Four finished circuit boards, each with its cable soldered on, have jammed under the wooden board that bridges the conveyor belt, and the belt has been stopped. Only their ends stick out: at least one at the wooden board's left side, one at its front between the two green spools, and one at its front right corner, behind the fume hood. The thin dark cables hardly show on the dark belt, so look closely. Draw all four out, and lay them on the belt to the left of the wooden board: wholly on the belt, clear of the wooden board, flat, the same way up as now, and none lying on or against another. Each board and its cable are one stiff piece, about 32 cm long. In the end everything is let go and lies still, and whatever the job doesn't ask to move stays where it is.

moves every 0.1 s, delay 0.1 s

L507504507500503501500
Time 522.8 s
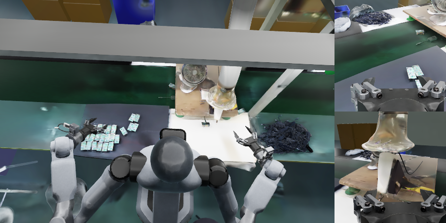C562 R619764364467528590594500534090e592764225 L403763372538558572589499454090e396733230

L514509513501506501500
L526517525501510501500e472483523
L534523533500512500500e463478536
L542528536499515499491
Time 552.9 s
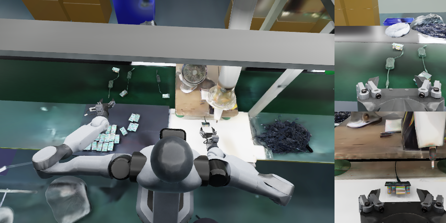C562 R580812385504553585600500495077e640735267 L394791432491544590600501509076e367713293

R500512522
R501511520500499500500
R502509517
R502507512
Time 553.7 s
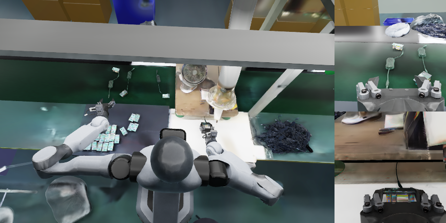C562 R580819396504553585600501495062e634750267 L394791432491544590600501509076e367713293

R500500500500500500460
R500500500500500500460
R500500500500500500460
hold
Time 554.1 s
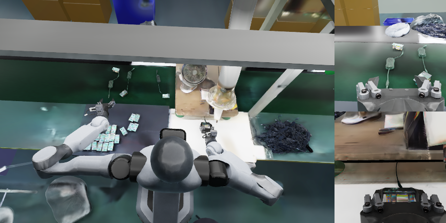C562 R580819396504553585600501495061e634750267 L394791432491544590600501509076e367713293

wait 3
R499496502
R499492503
R498489502
R497487502
R496489493
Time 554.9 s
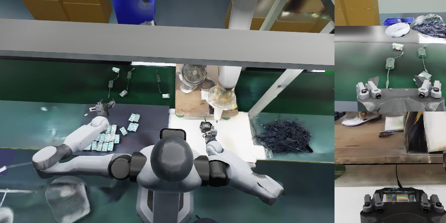C562 R580817396504553584600501495061e635749267 L394791432491544590600501509076e367713293

R497491486
R496494465
R496494449
R493498437e511451487
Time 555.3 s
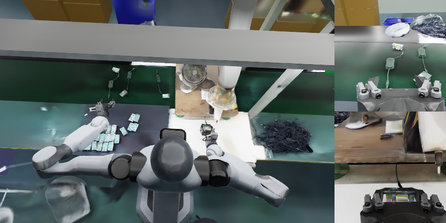C562 R579813387505552585600500494061e638741265 L394791432491544590600501509076e367713293

R494500433e508453492
R495502430
R495503430
R495504429
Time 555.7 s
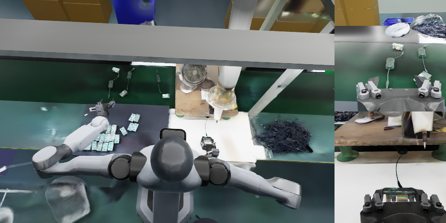C562 R577812361504551586600500495061e641722262 L394791432491544590600501509076e367713293

R495504430e496480482
R496505431e490483466
R500505433
R501505447
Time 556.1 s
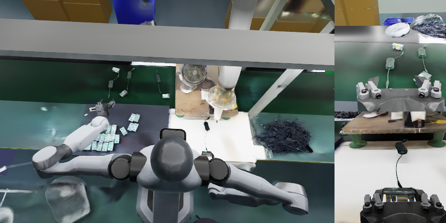C562 R575812337503552586600501496061e640713258 L394791432491544590600501509076e367713293

R501504461
R500501481
R500502492
hold
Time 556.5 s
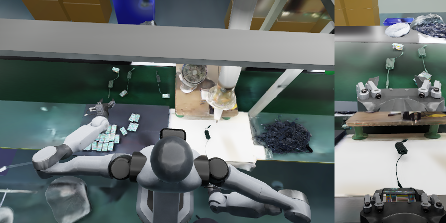C562 R575813321504553585600501495061e637709250 L394791432491544590600501509076e367713293

hold
hold
hold
hold
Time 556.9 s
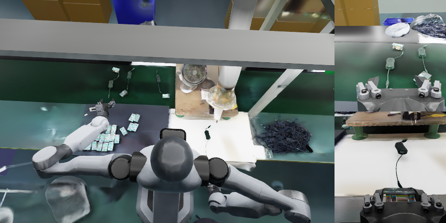C562 R575813321504553585600501495061e637709250 L394791432491544590600501509076e367713293

hold
hold
R491494502503498500490
R482487504506495500490
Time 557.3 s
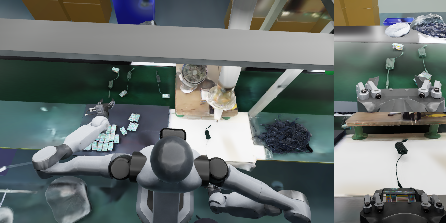C562 R574812321503552585600501496061e636710249 L394791432491544590600501509076e367713293

R468483514510492500490
R456481525512489500490
R453485537512489501490
R454489546511489502490
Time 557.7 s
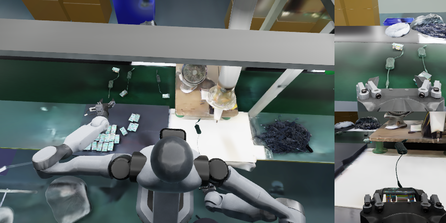C562 R559806328491540591599500510061e632716241 L394791432491544590600501509076e367713293

R457491553508488502490
R460493555506488502490e488546497
R462491558505489502490e486549500
R466492560503490501490
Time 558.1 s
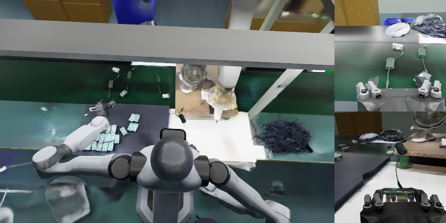C562 R542804346474532591596501527061e628731238 L394791432491544590600501509076e367713293

R464490560502490500490
R464490560501491500490
R463491559500494500490e466570526
R462492558499496499490e458572533
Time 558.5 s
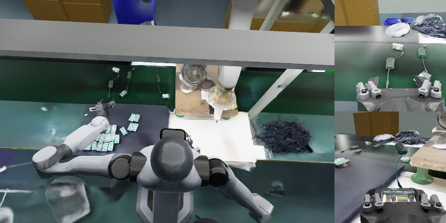C562 R525803373460532586591501542061e619759247 L394791432491544590600501509076e367713293

R459494555497498499490
R458494555497500499490
R455496553497502499490
R455498553496503498490
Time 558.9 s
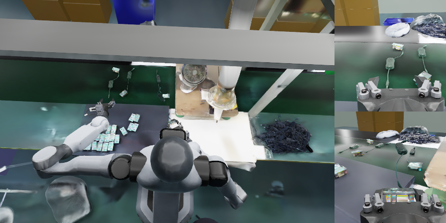C562 R509802395460537584590501543061e600786265 L394791432491544590600501509076e367713293

R456500552496504498490
R458501554496505498490
R459505554495506498490e477502591
R460505556496505497490e473494586
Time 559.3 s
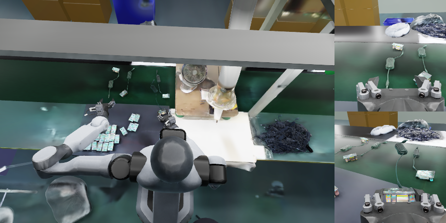C562 R494802414466543583593502537061e579798288 L394791432491544590600501509076e367713293

R461510556497505497490
R463515555496506498490
R466525551495506498490
R470530550496506498490e484467569
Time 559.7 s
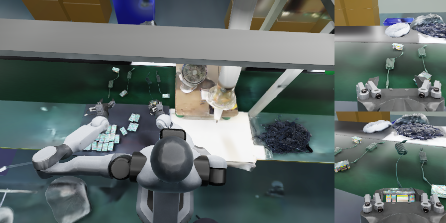C562 R475806439474549583596501529061e563794320 L394791432491544590600501509076e367713293

R480530537497505497490e501463566
R489524528499503496490
R494518516499502497490
R497511510e501481523
